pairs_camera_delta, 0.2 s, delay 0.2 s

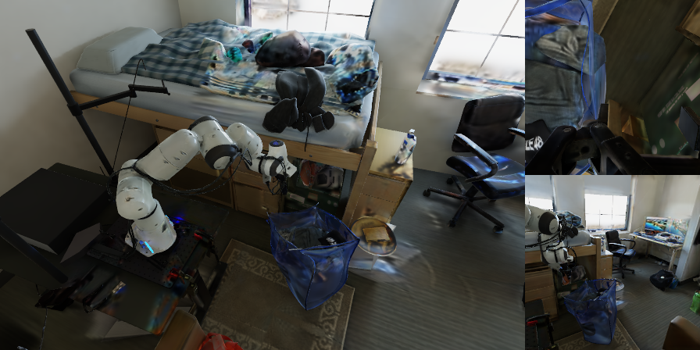R 122 80 1494, 16 68 71, -7 -71 70, 69. Camera 1799, 0 -73 -69

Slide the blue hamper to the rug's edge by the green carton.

position x=+39 y=+50 z=-9 rotation rx=-3.9 ry=+5.5 rz=-9.2 grip=+14
